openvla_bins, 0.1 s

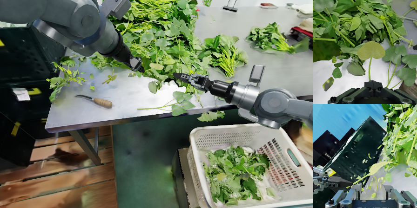R 73 -97 526, -83 -35 43, 43 9 90, 35. L -46 -115 527, 35 17 92, 72 57 -38, 1. Camera 556, 7 -62 -78

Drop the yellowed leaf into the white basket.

124 124 127 128 127 131 89 129 127 128 130 128 127 0
